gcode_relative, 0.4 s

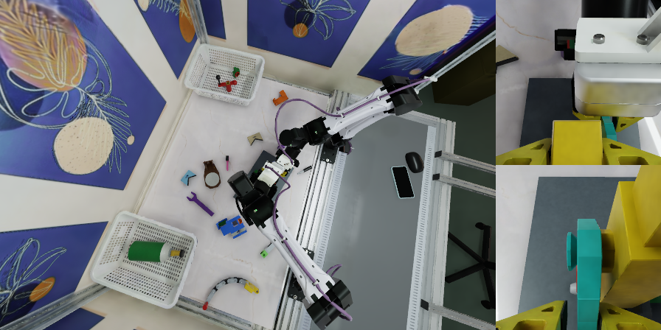R 221 -57 92, 21 76 -61, 97 -26 0, 14. L 257 -28 178, -17 -73 -66, -97 23 0, 22. Camera 293 115 847, 8 -22 -97, -95 -31 -1

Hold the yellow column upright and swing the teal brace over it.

T1 G91 G1 X-0.3 Y-0.3 Z0.1 A-0.1 B0.2 C-0.3 S13.3
T2 G91 G1 X0.0 Y0.0 Z0.0 A0.0 B0.0 C0.0 S0.0
